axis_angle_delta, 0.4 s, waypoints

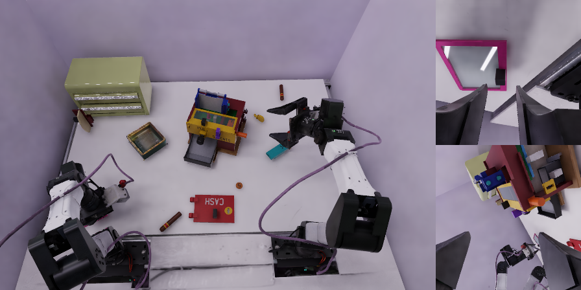R 357 -216 229, 66 58 -49, -48 -18 -86, 87. L 116 404 40, 0 -1 -100, -88 -47 1, 37. Camera -156 -6 958, 51 -3 -86, -4 -100 1

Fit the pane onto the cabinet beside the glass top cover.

right position: 0.0 0.0 0.0; rotation: 0.08 0.54 0.84 0.1; gripper: 8.7
left position: 0.1 0.2 -2.0; rotation: 0.36 -0.93 -0.09 0.5; gripper: 3.6
